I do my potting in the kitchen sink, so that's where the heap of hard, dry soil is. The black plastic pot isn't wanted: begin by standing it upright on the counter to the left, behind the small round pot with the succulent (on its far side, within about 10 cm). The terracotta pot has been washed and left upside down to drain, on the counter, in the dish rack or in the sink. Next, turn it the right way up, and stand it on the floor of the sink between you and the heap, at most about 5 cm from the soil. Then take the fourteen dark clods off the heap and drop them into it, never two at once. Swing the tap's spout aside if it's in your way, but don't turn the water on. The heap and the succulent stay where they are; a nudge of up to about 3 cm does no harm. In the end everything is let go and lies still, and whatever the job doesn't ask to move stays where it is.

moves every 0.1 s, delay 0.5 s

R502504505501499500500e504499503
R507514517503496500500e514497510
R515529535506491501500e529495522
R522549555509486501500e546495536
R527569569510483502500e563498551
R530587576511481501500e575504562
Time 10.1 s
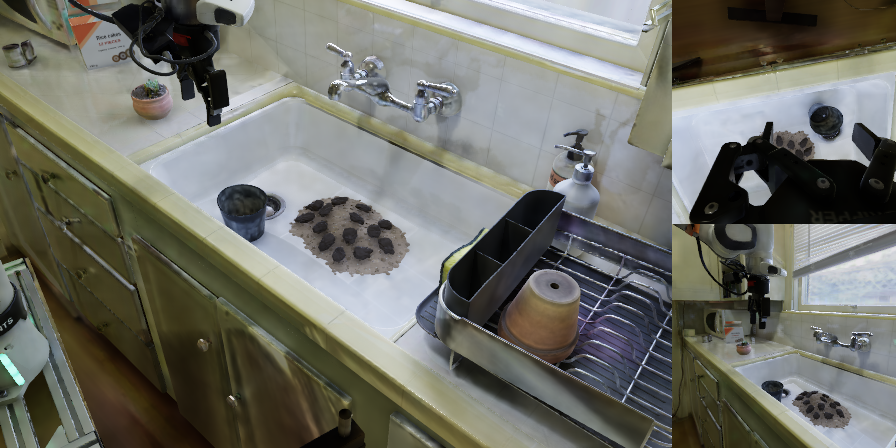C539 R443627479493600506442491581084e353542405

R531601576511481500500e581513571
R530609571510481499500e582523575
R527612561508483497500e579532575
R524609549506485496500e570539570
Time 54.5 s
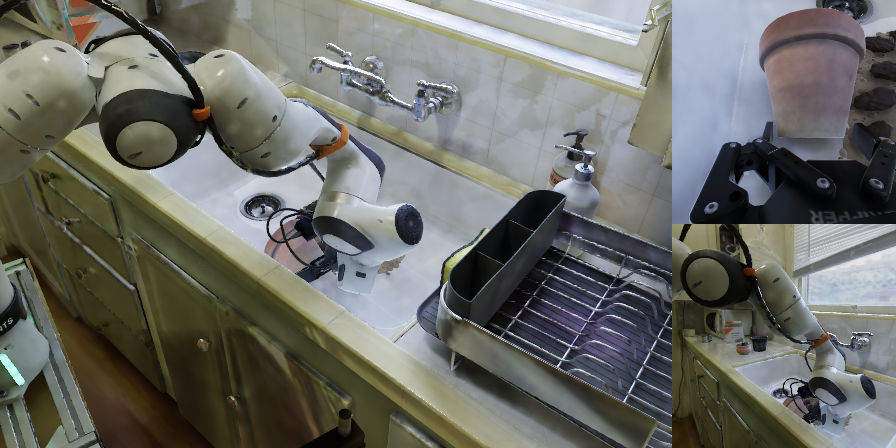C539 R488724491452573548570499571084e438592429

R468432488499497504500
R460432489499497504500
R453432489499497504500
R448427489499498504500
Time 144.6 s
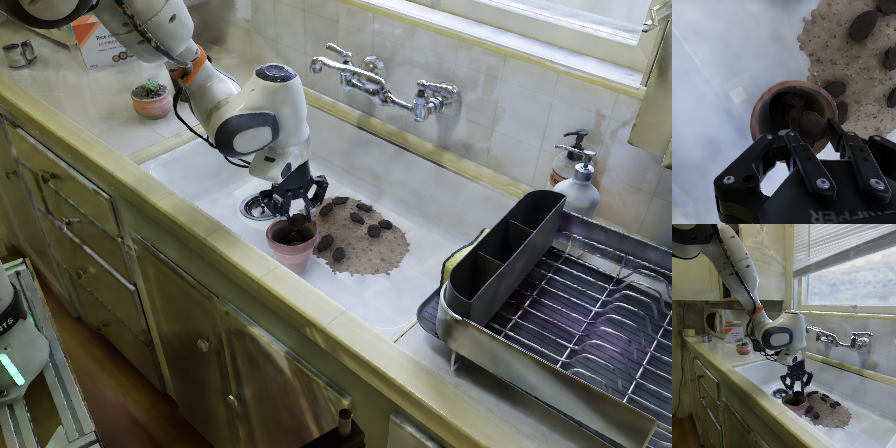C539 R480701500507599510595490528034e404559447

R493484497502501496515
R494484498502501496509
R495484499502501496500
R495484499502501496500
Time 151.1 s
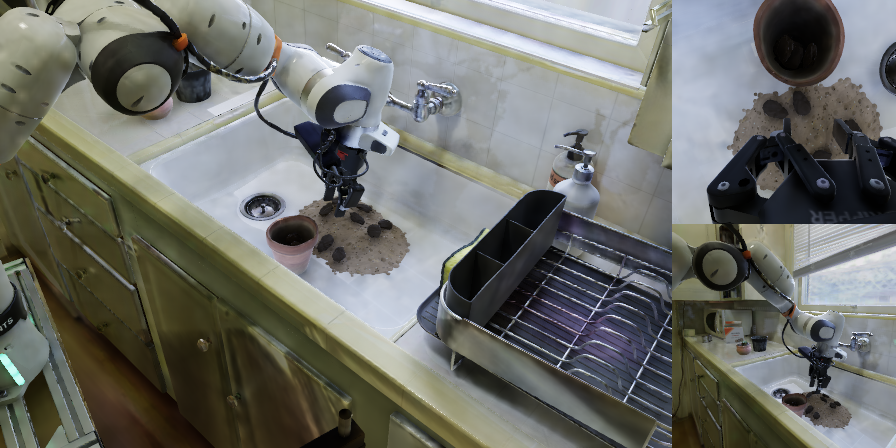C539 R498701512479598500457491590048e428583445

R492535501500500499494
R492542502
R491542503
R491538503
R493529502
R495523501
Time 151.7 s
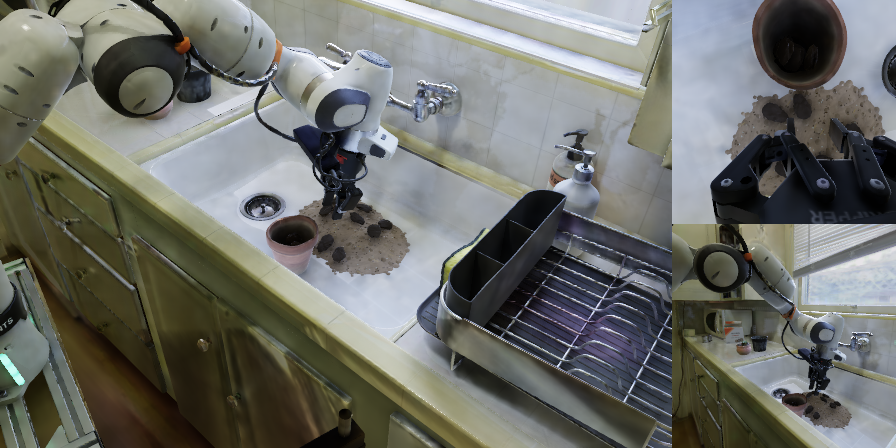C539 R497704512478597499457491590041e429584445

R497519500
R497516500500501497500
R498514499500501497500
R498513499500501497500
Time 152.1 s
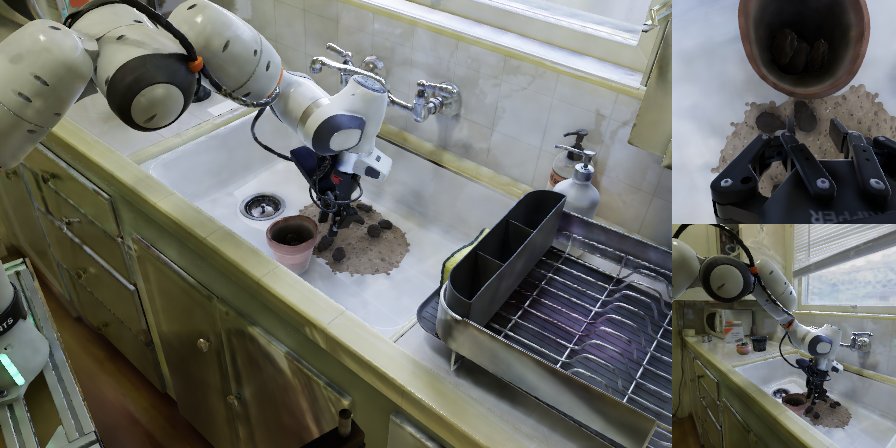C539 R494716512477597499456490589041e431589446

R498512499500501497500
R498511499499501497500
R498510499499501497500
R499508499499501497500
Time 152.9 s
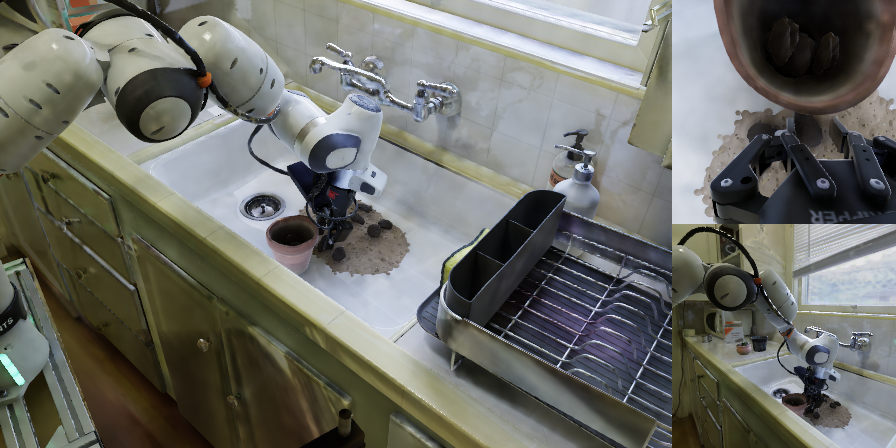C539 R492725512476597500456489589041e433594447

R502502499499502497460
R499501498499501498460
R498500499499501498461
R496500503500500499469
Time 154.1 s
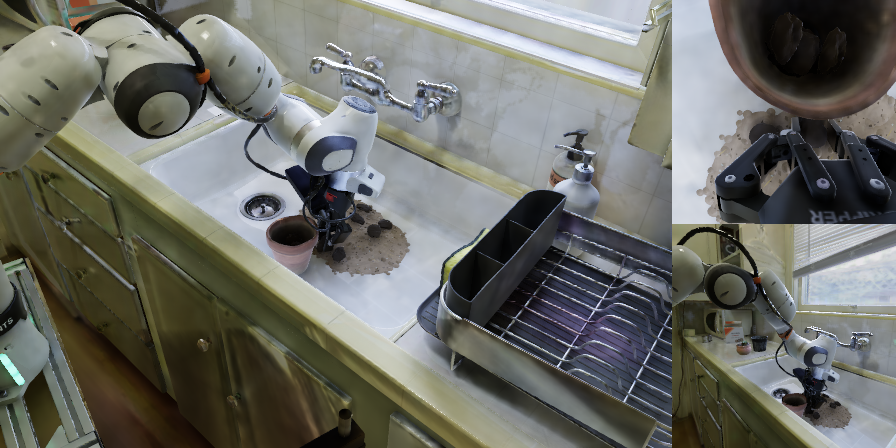C539 R493726512480598499457492590031e432593448

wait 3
R502485500
R505469500
R506453498
R506439493
R504432490
R501431488
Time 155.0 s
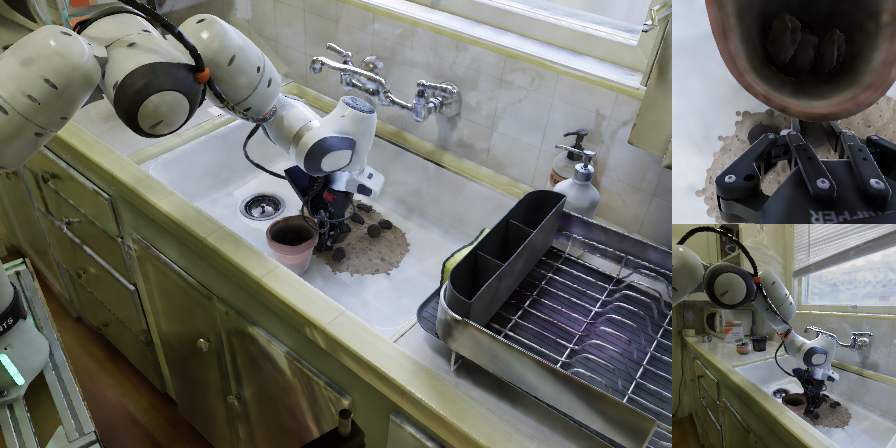C539 R492726512480598500457491590031e432592448

R499433486
R498435486
R486456479
R474475472
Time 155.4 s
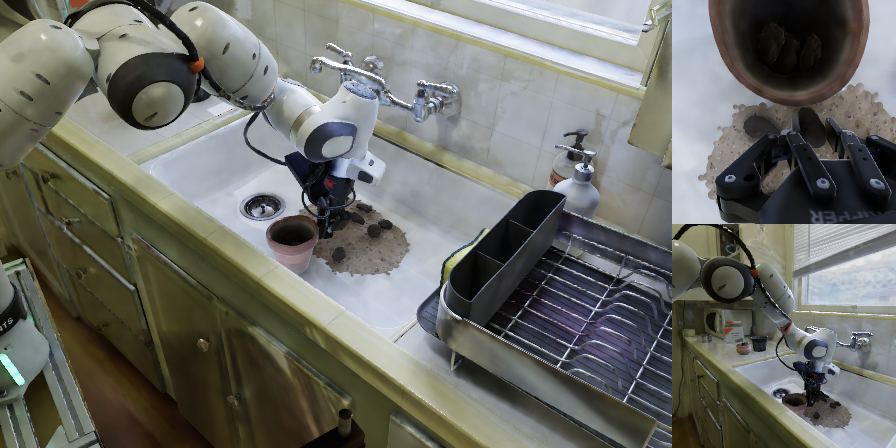C539 R493717515480598501457490590031e430588447

R472490471
R469497470
R471497472
R473496473
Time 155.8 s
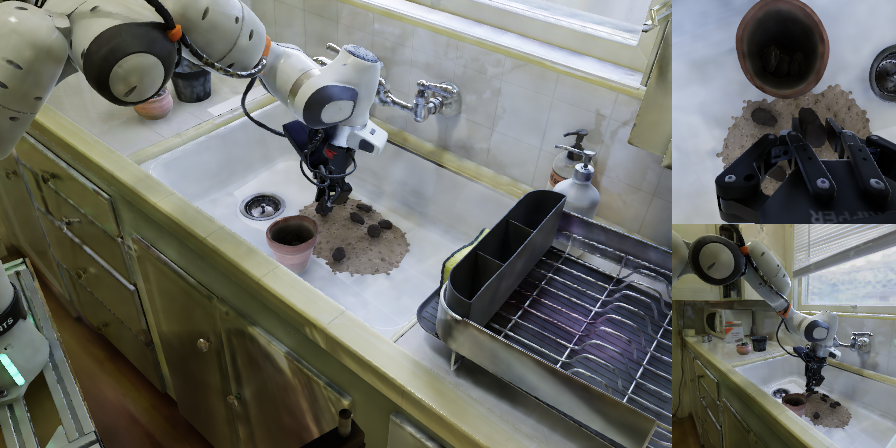C539 R492697514480598502458490590031e425577444

R483492479
R487491482
R490490484
R492491486
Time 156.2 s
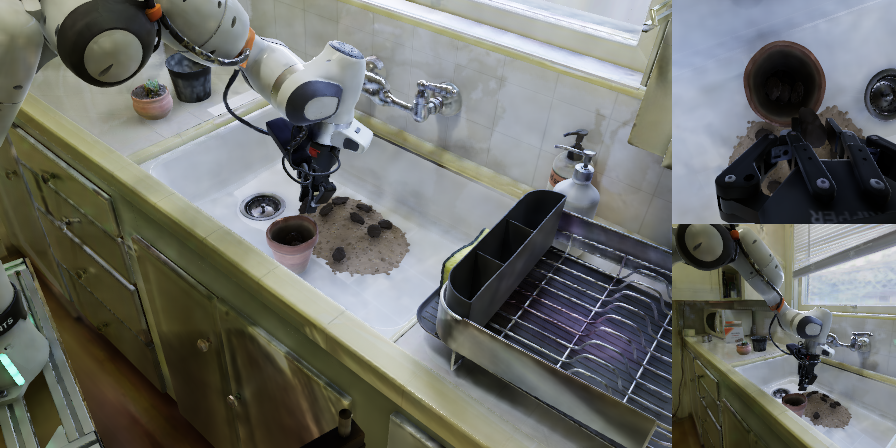C539 R483698508478597500458490590031e421571441

R494492487
R496491489
R498491490
R499491491
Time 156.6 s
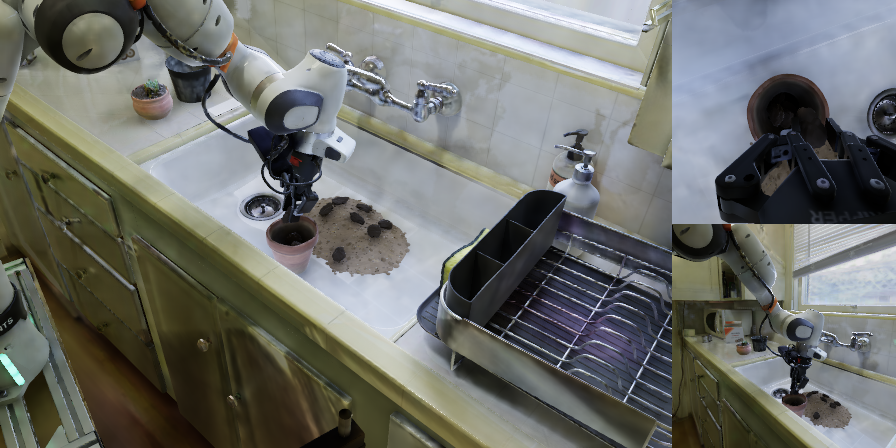C539 R475699503477597499458491590031e417566439

R500491492
R501491493
R503491494501499498520
R506490495501499498519
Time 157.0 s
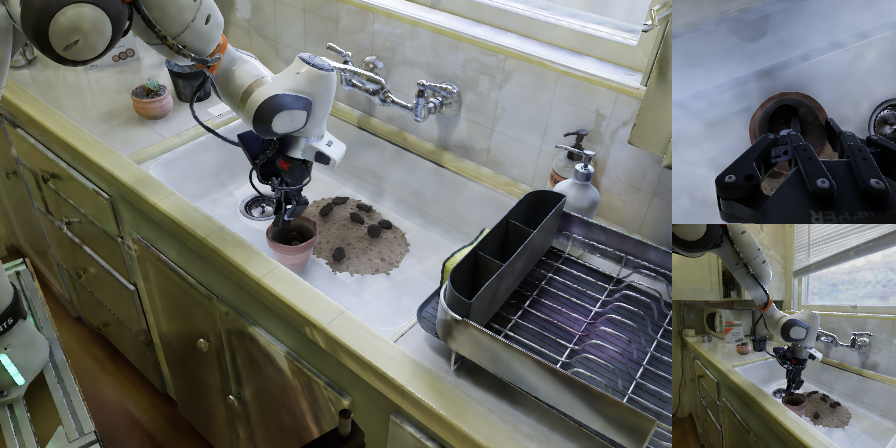C539 R471699501477597499458491590031e415563438

R508490496501499498520
R509490497501499498513
R509491498501498498505
R509491498
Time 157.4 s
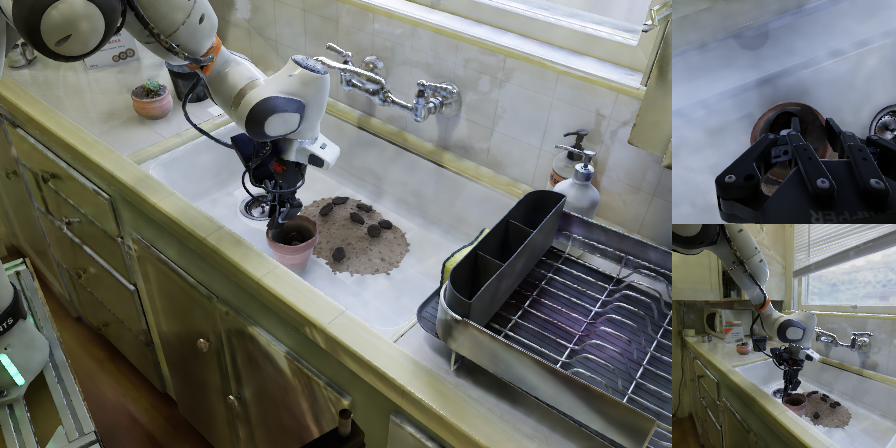C539 R468700499477597499458491591031e414562437

R508492498
R506494499
R503497499
hold
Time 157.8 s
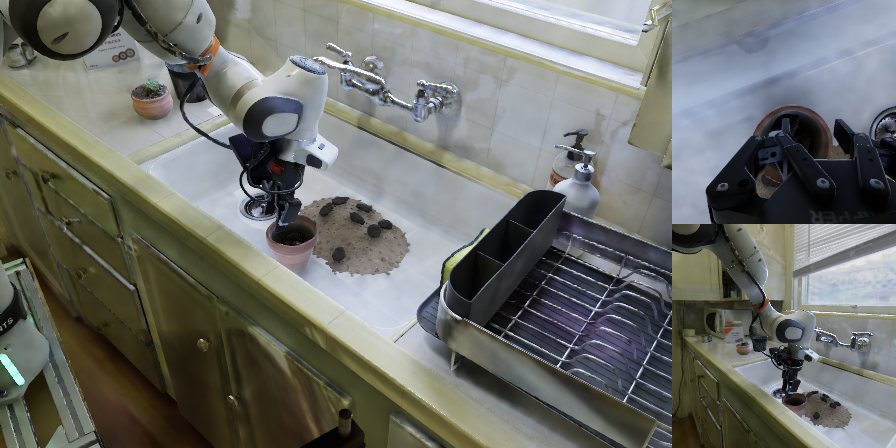C539 R467699498478597499459491591050e413561437

hold
hold
hold
hold
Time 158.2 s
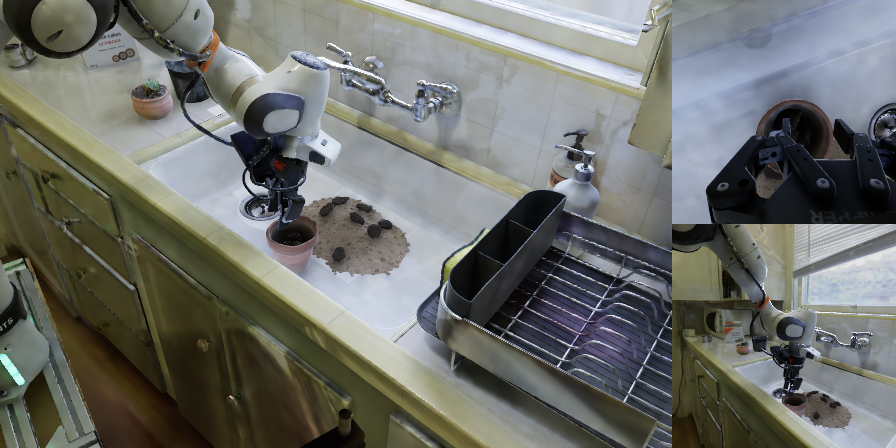C539 R469697498479598500457491590050e412560436

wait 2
R508504507500496497500e504505505
R526512527500485491500e512516516
R547522556501471482500e521533533
R561533588502458475500e527551551
R562542609501451472500e526564563
R545537584500464480500e520554552
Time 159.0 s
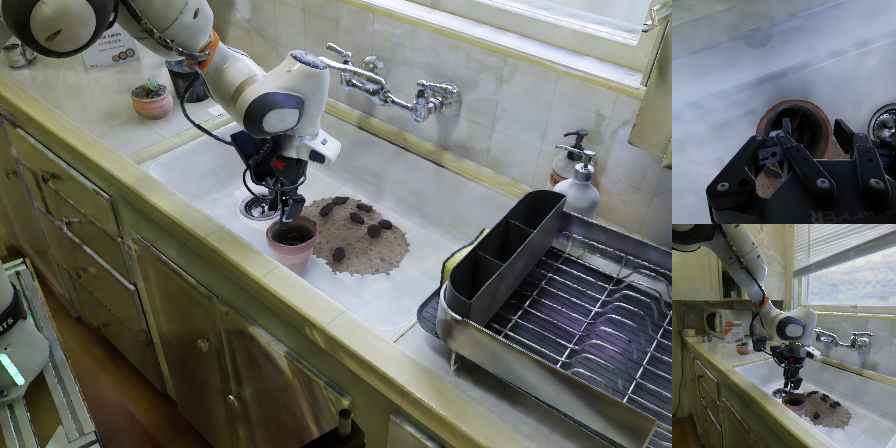C539 R469697498479598500457491590050e412561436

R537535578499468482500e514554549
R532526558499475485500e509543537
R528516540500483489500e506531525
R520510524500491494500
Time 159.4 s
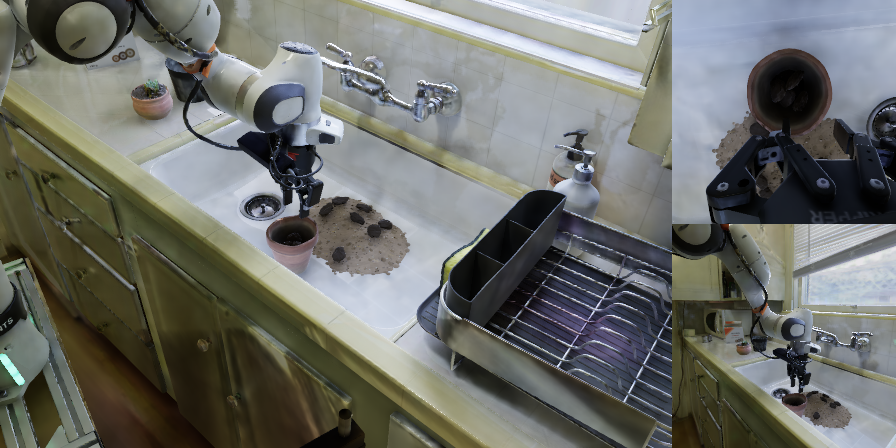C539 R480700512499600497431501572050e415566442

R516506513500496496500
R514503508500498497500
R511503506500498497500
R508504506500499497500
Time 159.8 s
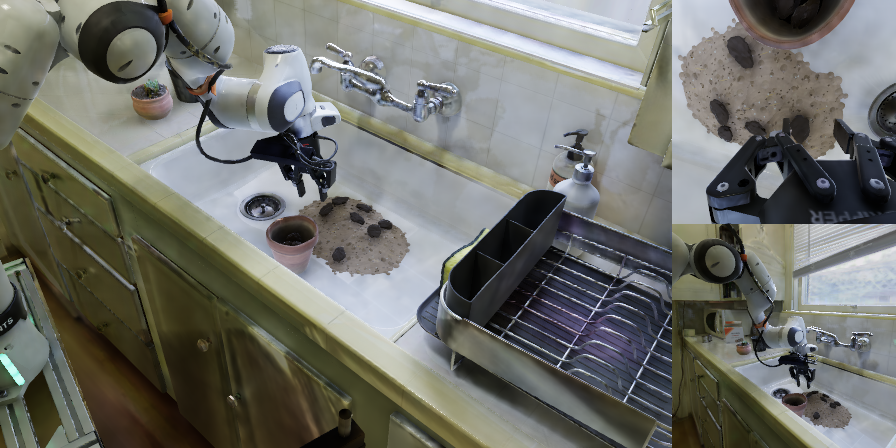C539 R487709533516599500412514546050e419578454

R506504506
R503504505
R502502503
hold
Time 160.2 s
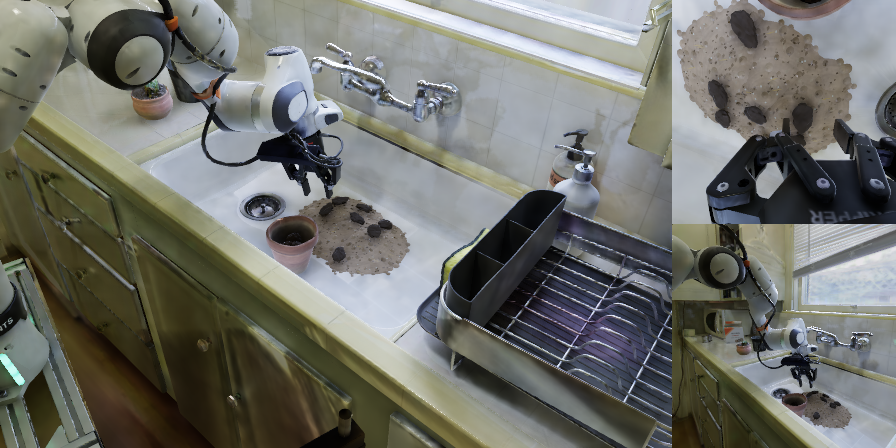C539 R490710536518598501411517542050e420581457

hold
hold
hold
hold
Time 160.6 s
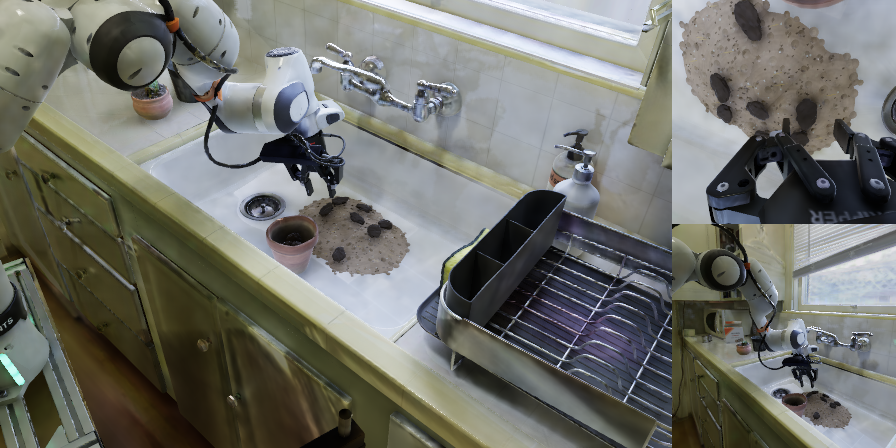C539 R491711537521598501410519540050e420582458

hold
hold
hold
hold
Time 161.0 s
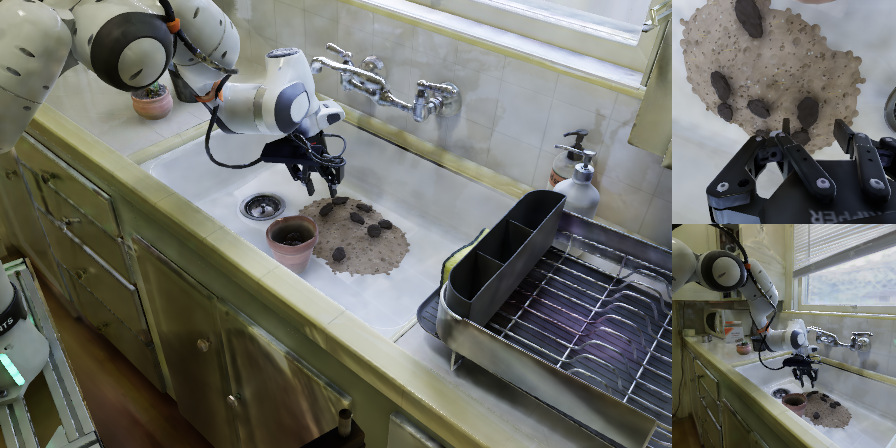C539 R492711537521598501410519540050e420583458

hold
R500511500
R502519500
R503525500
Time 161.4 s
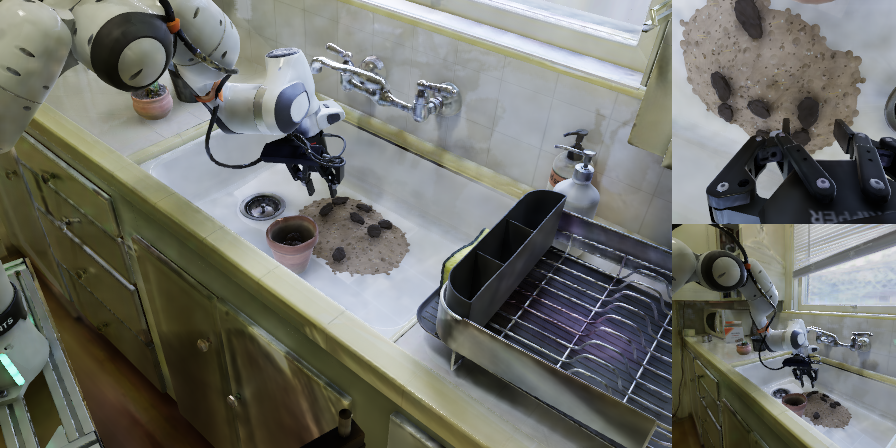C539 R492711537521598501411519541050e420583458

R505527501
R506524503
R507520504
R507516505
R507514505
R507513504
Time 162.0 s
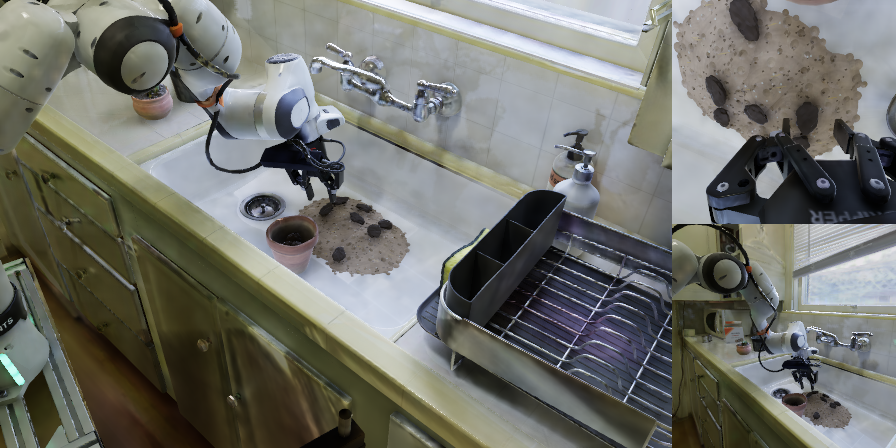C539 R491715537521598501411519541050e421585459

R507512504
R506510504
R505508504
R505506504
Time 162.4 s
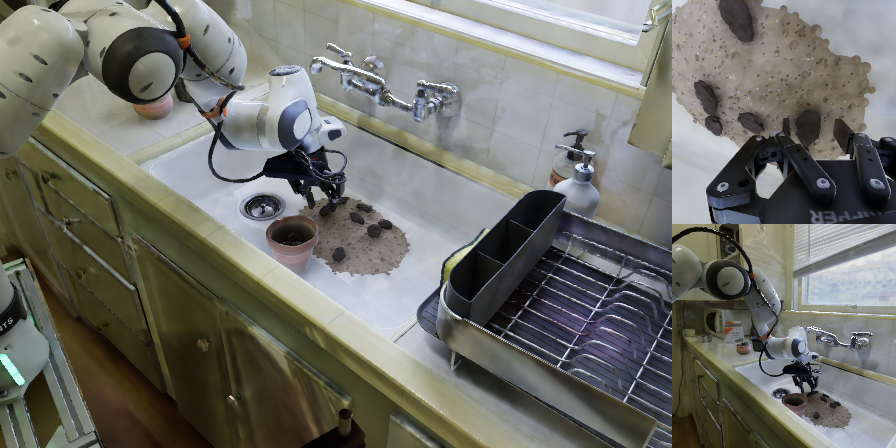C539 R492721536520598501411518541050e422589460

R504505504
R504504504
R503503504
R503502503500499499460
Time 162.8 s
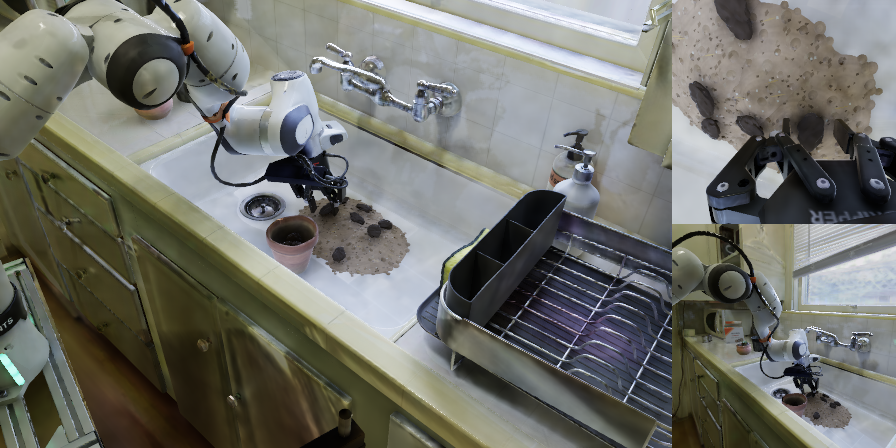C539 R493723536520598501411518541050e423591460

R503502503500499500460
R503502502500500500460
R501503502500500500461
R499504501499499500469
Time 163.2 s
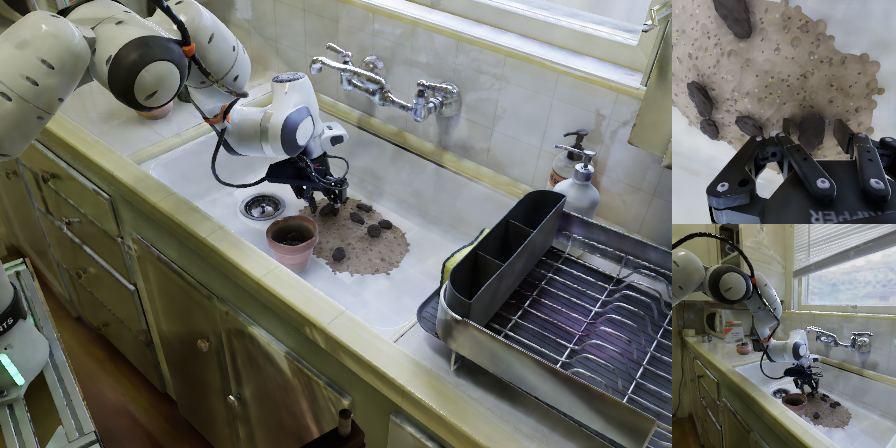C539 R493724537520598501411518541050e423591461

R499504501499500501470
R499504501500500501470
R499504500
R499504500
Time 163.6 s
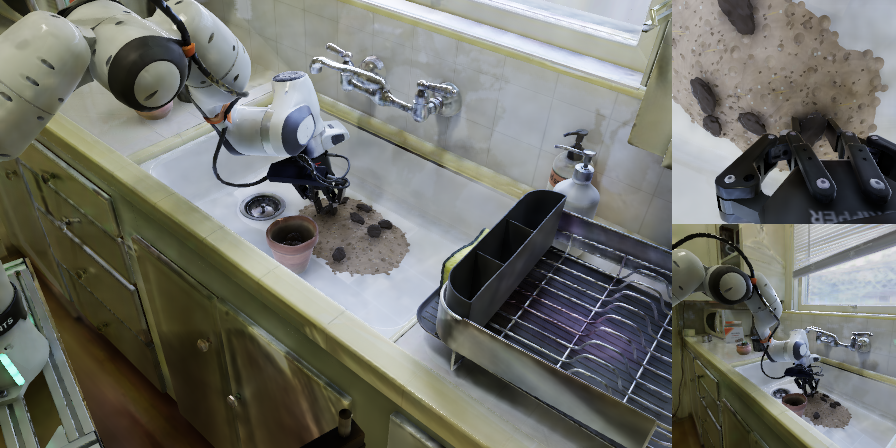C539 R494723537521598501411519541031e423592461

R499504500
R499504500
R499504500
R499504500
R499504500
R499504500
R496489500
R492473500
R489457491
R485443480
R481434468
R475431458498500503490
R475446461498500503490
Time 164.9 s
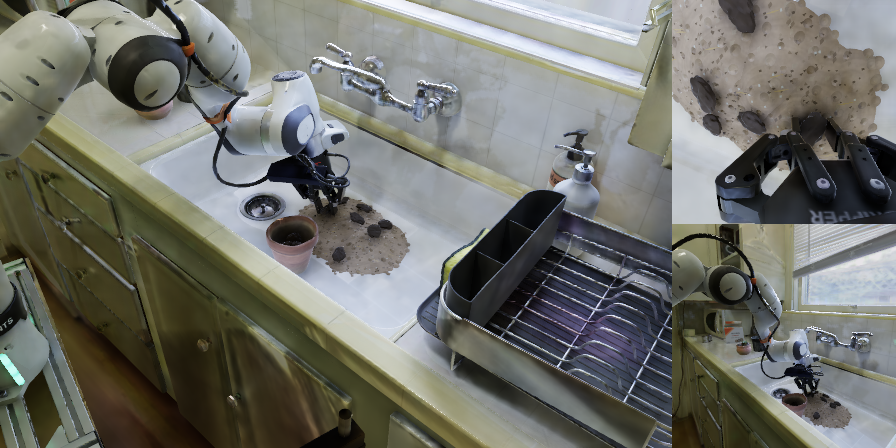C539 R494723538521598501411519541031e423591461

R473448459498500504490
R471448457498500504490
R466461451498499504490
R461474445498499503490
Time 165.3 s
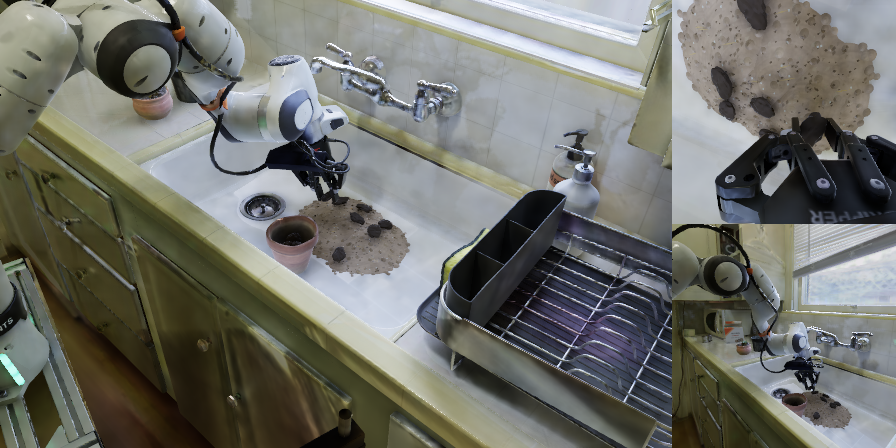C539 R495712537523597503411520541031e421584458

R461486448498499503490
R459494449
R462496452
R465495454
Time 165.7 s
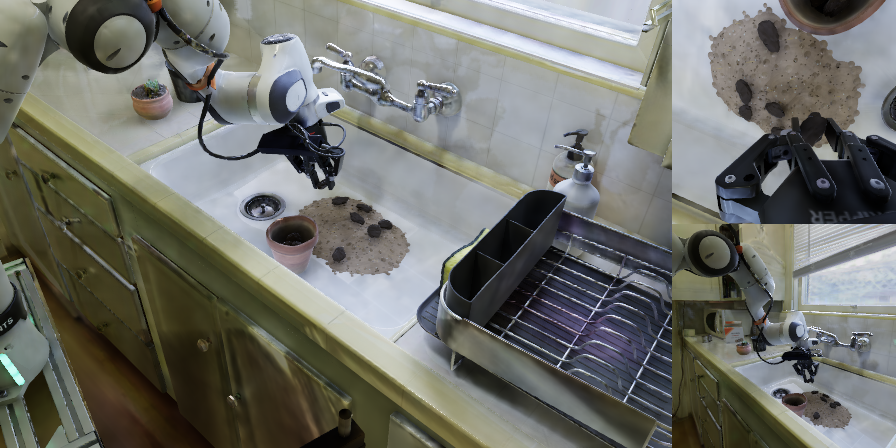C539 R492699530523597502411520542031e416573452

R473492463
R477490466
R480490469
R481490470
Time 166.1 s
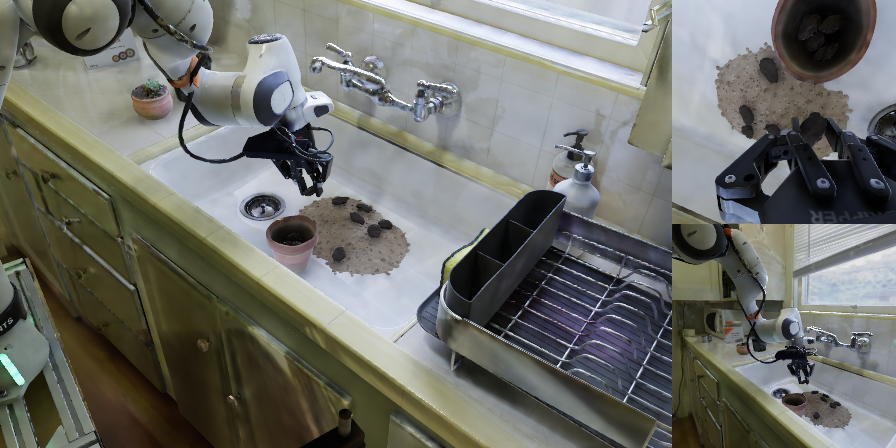C539 R485697519521598501411519542031e412565446

R482491471
R483490473
R484490476
R485490477
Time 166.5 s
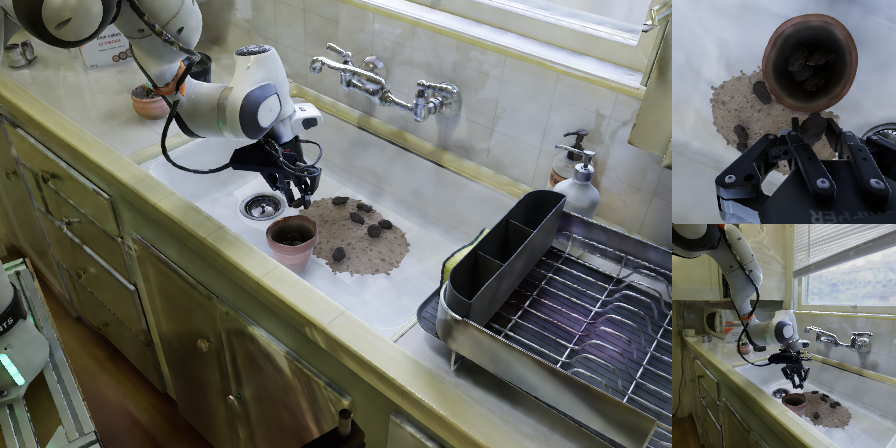C539 R479699512520598501411518542031e410561443

R485490478
R486490478
R488490480500500499519
R489490482500500499519
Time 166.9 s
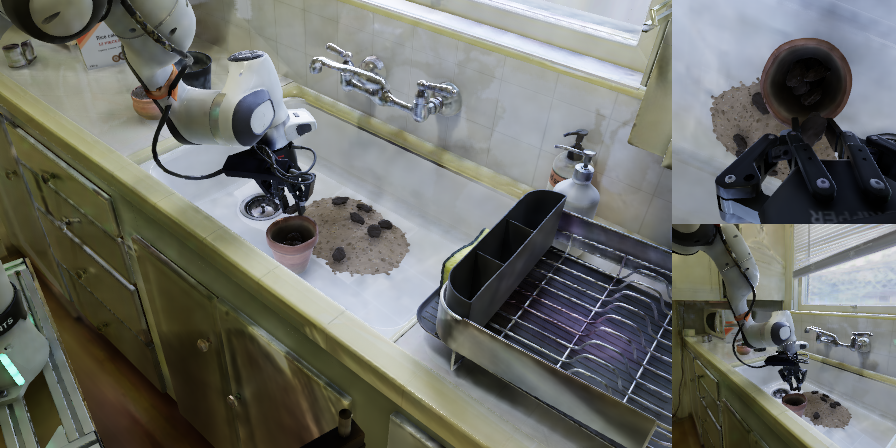C539 R477700507520598501411517541030e408559442

R490489485500500499519
R491489486500500499512
R491489487
R491490487
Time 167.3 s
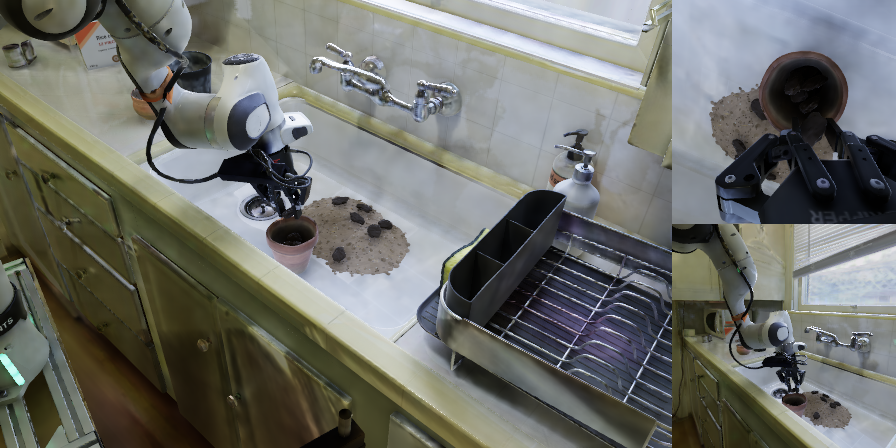C539 R475700505520598501410517541030e407558441

R491491488
R492493491
R493496495
R496499499
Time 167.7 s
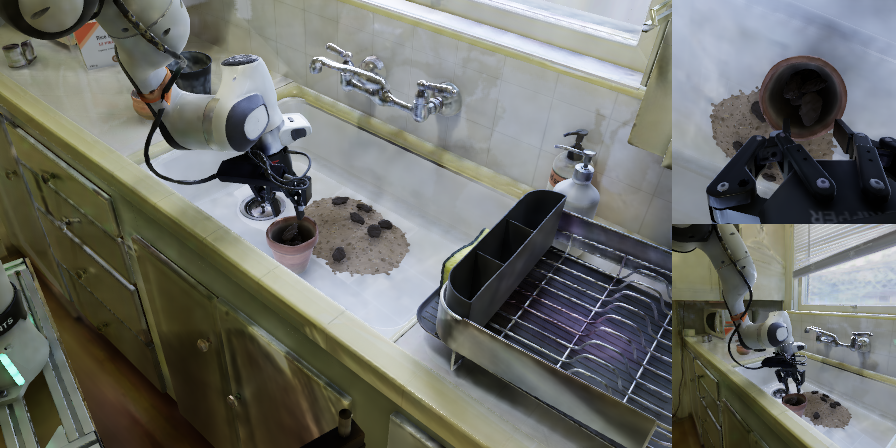C539 R475700504520598501410518541049e406558440

R498501501
R501502502
R502502502
R502502502
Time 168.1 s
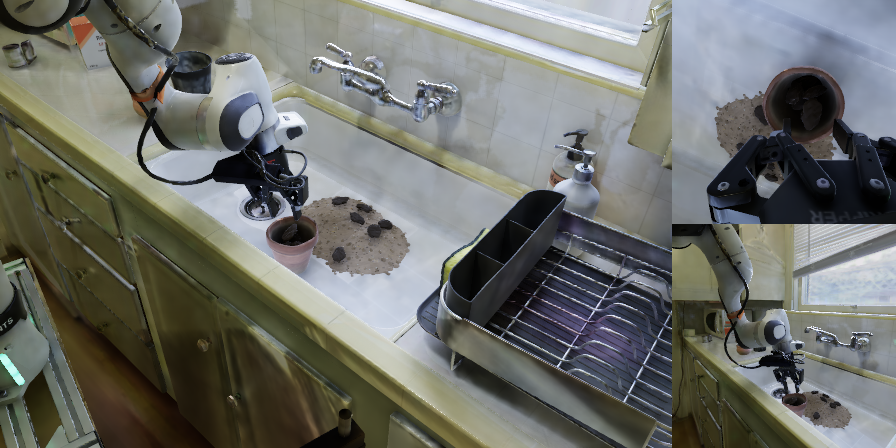C539 R473697500521598501411519541048e404555438

R502502502
R502502502
R502502502
R502502502
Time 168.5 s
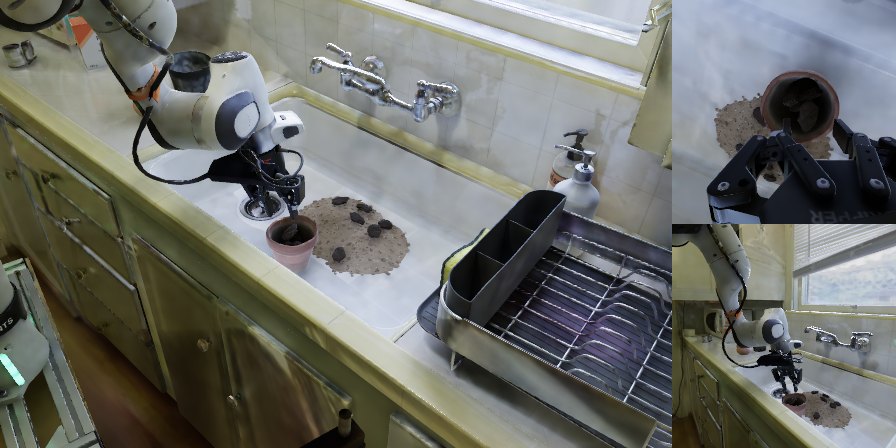C539 R472697500521598501411518541048e403555438

R502502502
R506503504e505504502
R515504507500499501500e511508504
R529506511500498503500e519515506
R543509515500497505500e529523508
R555513518500496508500e538532510
R563517521501494510500e546541510
R566522524504493512500e551550510
R566525526507492514500e553557508
R564527526510491515500e552563506
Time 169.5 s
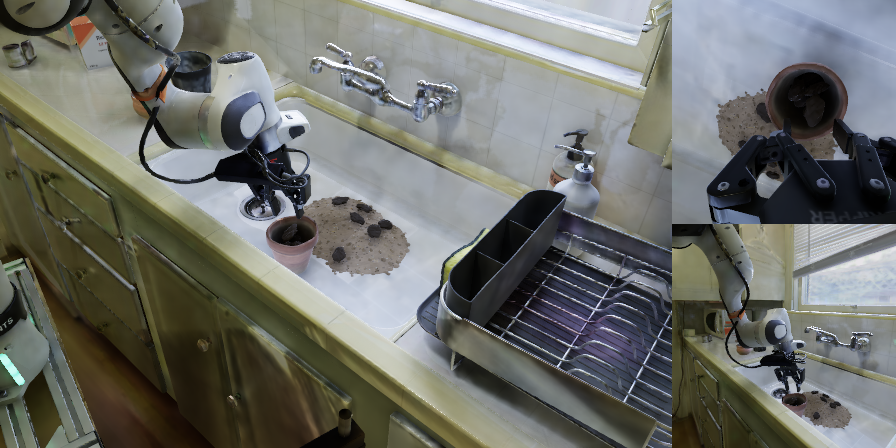C539 R476697502520598502410518541048e406557438

R560527526512490515500e549566503
R555525525515490514500e544567501
R549522524516490512500e538564500
R541517522516491510500e530558499
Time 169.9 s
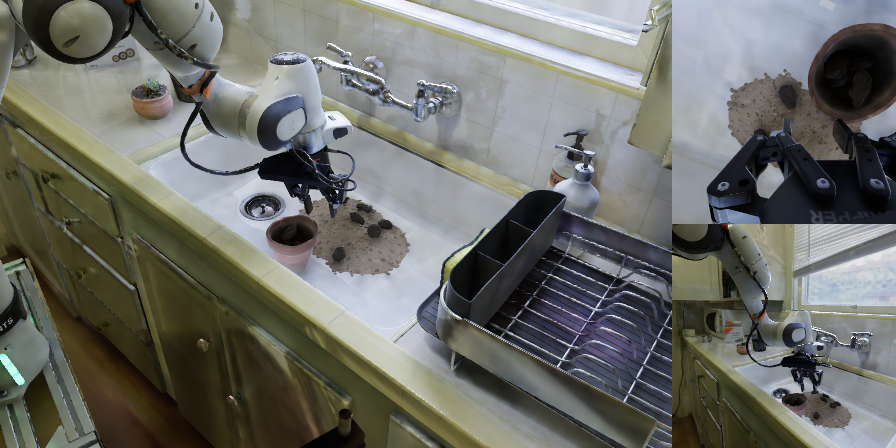C539 R494700506513599505408510537048e417566440

R531513520515492508500e523549500
R520508518512493506500e515537501
R510504516508494504500e509524503
R502500514505495503500
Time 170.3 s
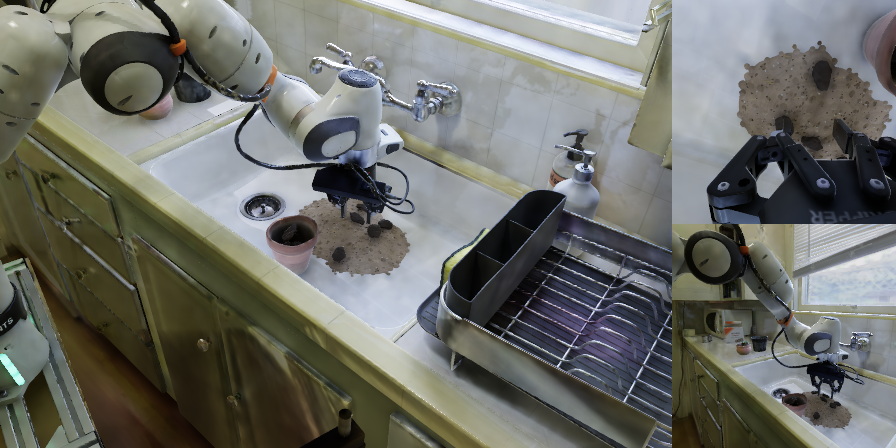C539 R512706509501599517405495531048e429581440

R497498513503496503500
R495497511502497503500
R494498509502497503500
R494499508502497503500
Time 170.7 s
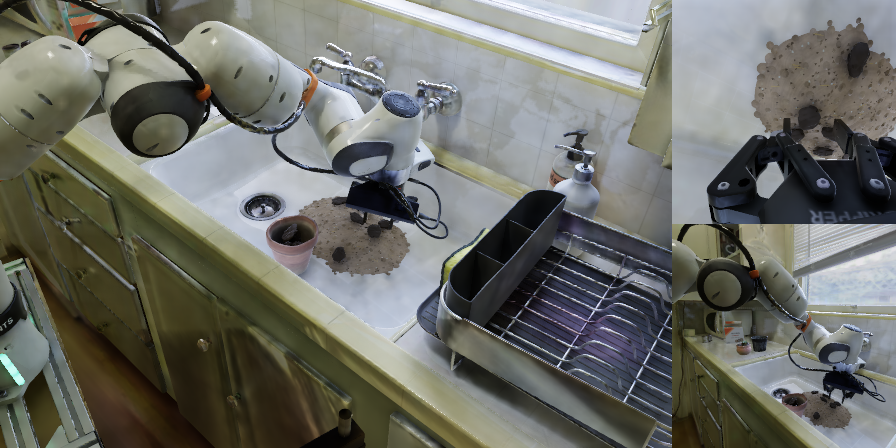C539 R523711511494595529404486525048e436594438

R495500507501497502500
R497500505
R499501503
R500501501
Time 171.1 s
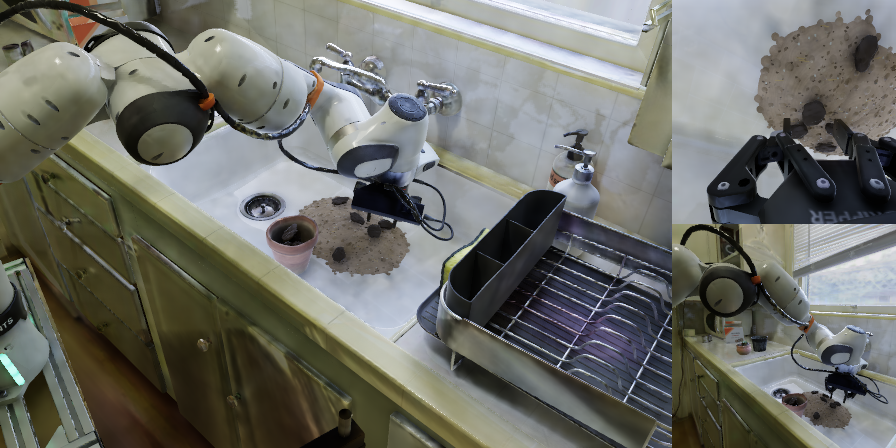C539 R524711513493595531404485524048e437596438

hold
R501501497
R501500497
R500500498
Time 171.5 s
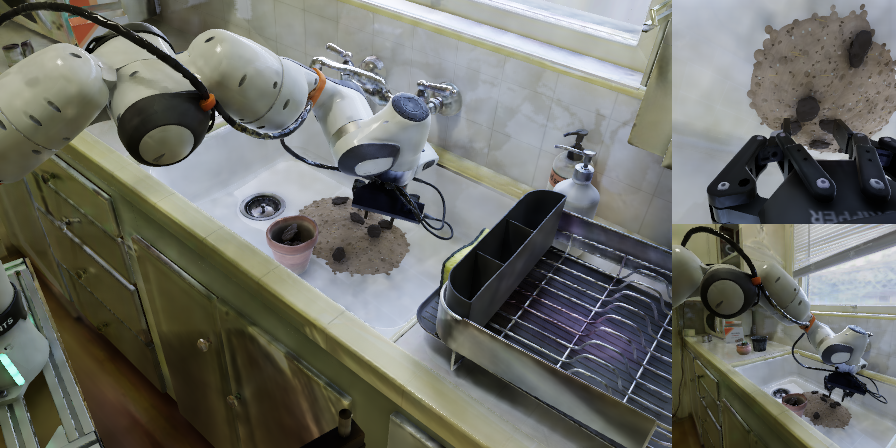C539 R522710515490594532404483521048e437596439

hold
hold
hold
hold
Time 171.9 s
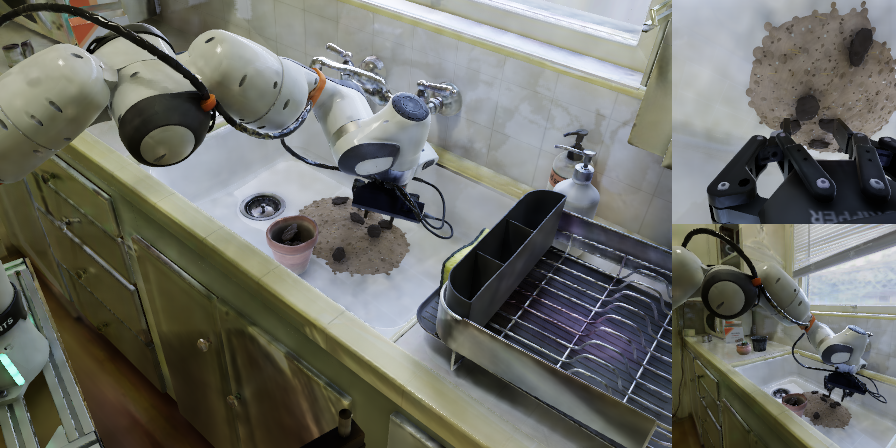C539 R522711515490594532404483521048e437597439

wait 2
R498509503
R497518506
R496523507
R498525509
R502524509
R505520509
R506517508501502498500
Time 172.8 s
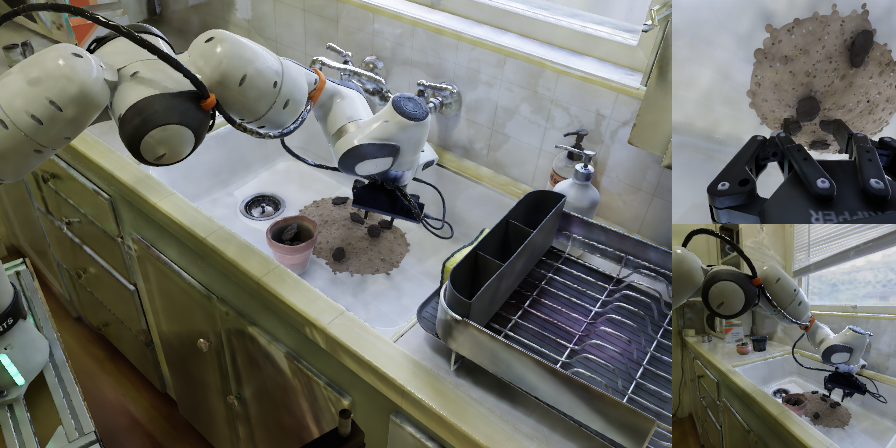C539 R522711515490594531404483521048e437597440

R507515507501502498500
R507514507501502498500
R507513506501502498500
R506511506501502497500
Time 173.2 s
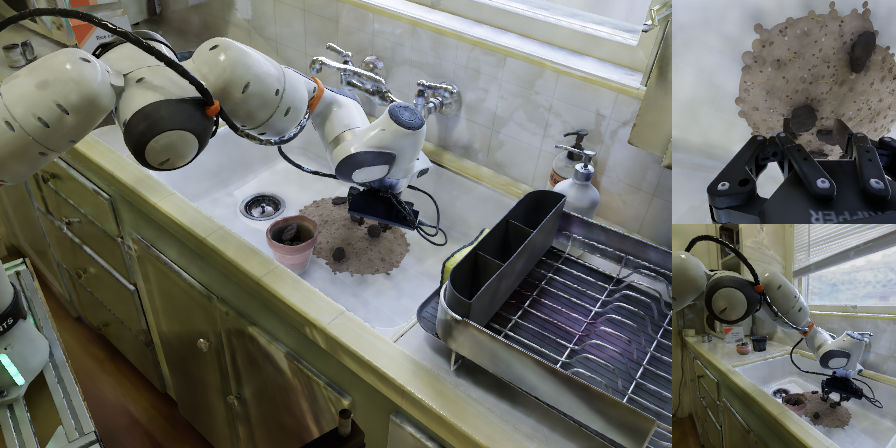C539 R519717516488595530404481520048e438600441

R506509505501502497500
R506507505501502498500
R506506504
R506505503
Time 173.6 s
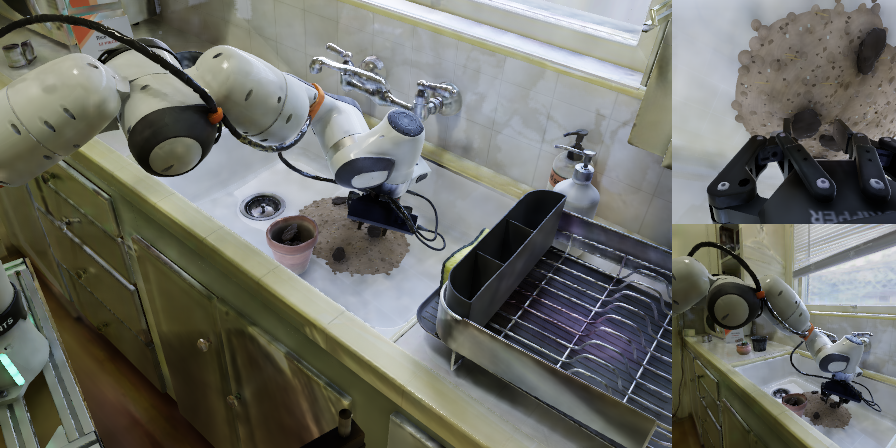C539 R519721517488594530404481520048e438603442

R506504503
R505504503501501498460
R505503503501501498460
R504503502501501498460
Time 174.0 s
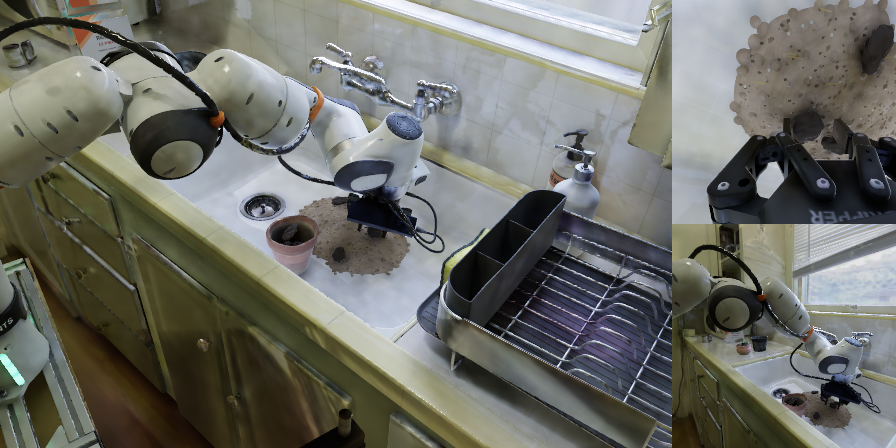C539 R519722518488594531404482520048e438605443

R503502502500501499463
R502501500500501499471
R502501500500501499471
R502501499500501499472
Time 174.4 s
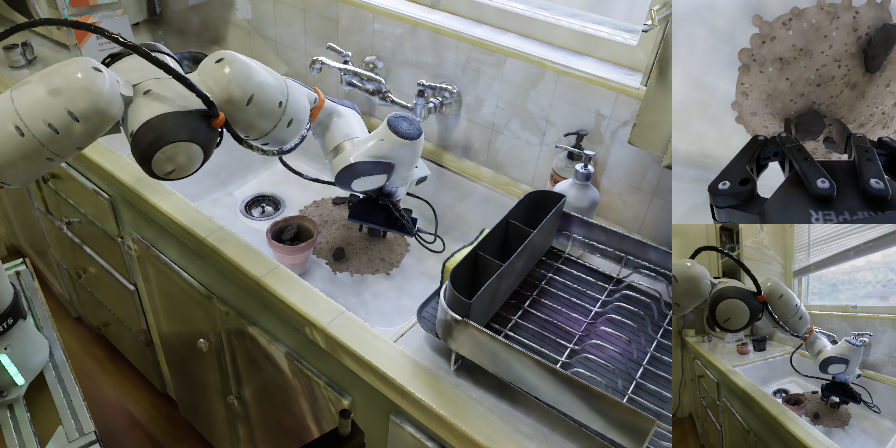C539 R520722518489594531404482521042e438605443

hold
hold
hold
hold
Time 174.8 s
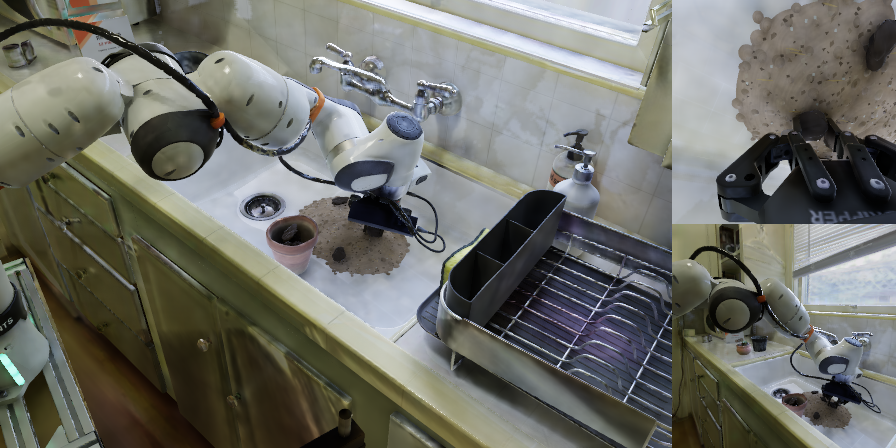C539 R520722519489594531404482521028e438605443

hold
hold
hold
R499501499
R500486494
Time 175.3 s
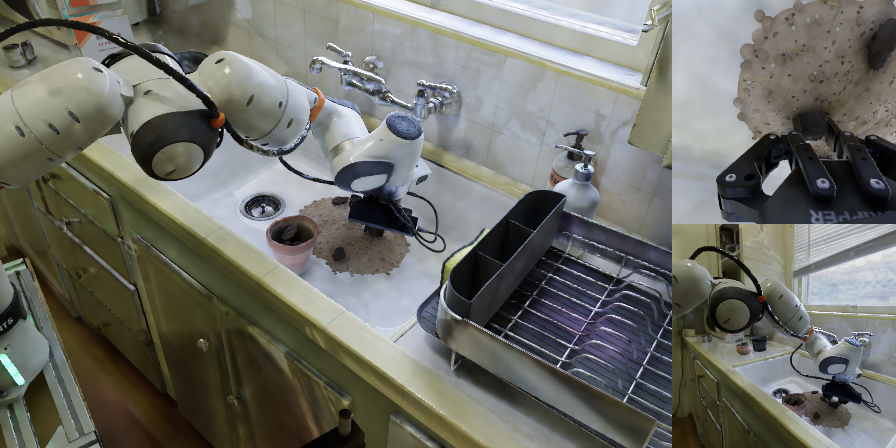C539 R520722519490594532404483521028e438605443

R501471489
R483456482
R463444477
R443438472
R446451477
R439452474
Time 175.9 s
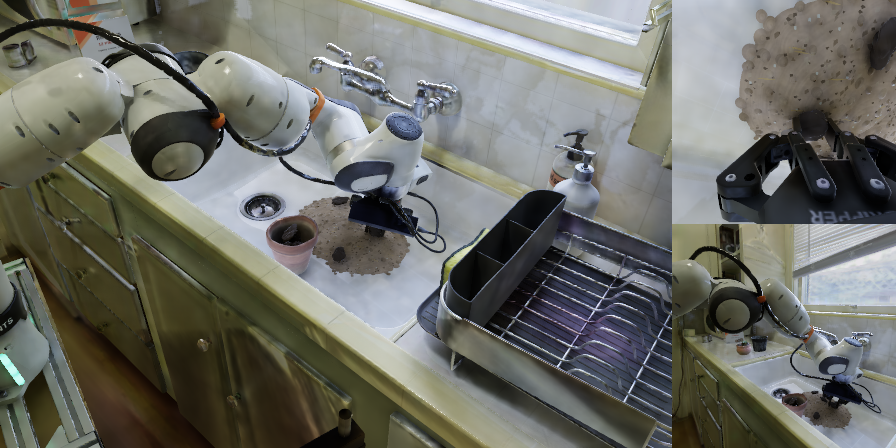C539 R521722519491594532404483522028e438604442

R434452473
R428447471
R441457476
R444471474
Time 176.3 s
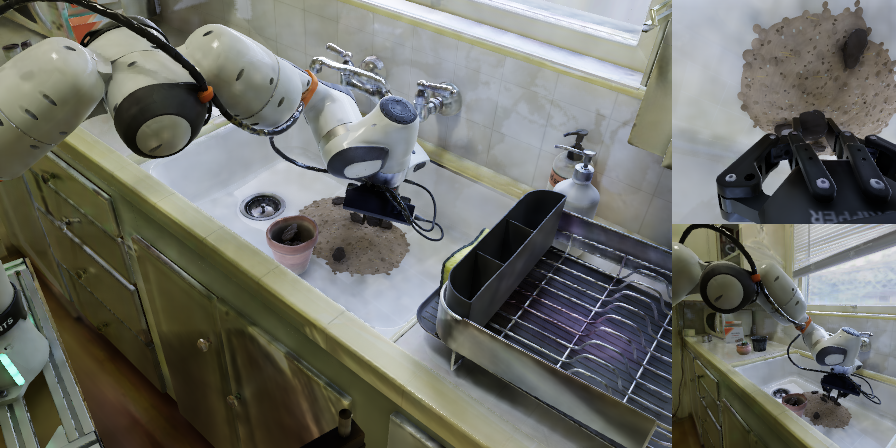C539 R516708514492594532404484523028e434590438

R445487474
R452496478500497500490
R452500478500497500490
R454498480501497499490
